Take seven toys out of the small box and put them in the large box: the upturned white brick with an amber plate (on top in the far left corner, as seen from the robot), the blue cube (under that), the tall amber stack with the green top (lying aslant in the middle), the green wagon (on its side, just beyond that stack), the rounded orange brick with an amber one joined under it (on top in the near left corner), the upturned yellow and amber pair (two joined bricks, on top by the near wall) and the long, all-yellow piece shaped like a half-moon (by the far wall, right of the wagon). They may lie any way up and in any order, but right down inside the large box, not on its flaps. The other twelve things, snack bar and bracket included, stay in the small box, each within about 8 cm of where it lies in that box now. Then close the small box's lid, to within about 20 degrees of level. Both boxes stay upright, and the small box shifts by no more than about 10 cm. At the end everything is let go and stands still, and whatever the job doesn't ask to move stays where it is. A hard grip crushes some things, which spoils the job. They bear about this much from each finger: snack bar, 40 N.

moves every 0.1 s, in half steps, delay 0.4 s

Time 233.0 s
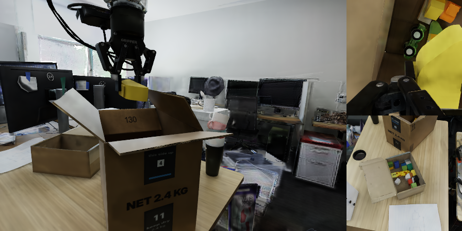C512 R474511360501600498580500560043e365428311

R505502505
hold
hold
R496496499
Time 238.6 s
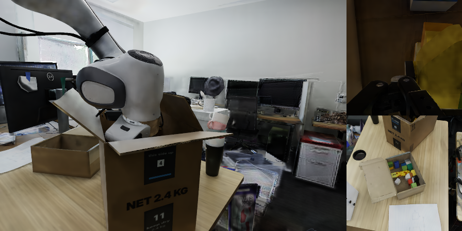C512 R478576370490595530594499535043e397438328

hold
hold
R498496499
R498496499
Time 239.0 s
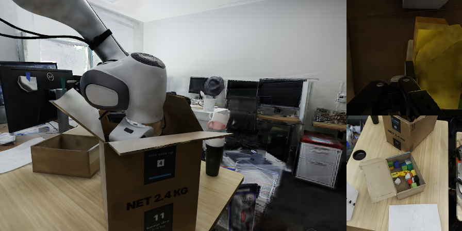C512 R481577371491595530594498534043e398439329

R496496499
R496496499
R496496499
R496496499
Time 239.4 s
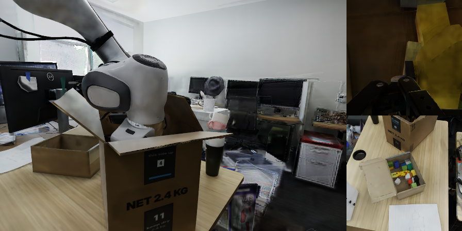C512 R481578371491595530594498534043e399440329

R496496499
R496496499
R496496499500502500514
R496496499500502500511
R496496499500502500511
R496498499499500502505
R494500498
R495500497
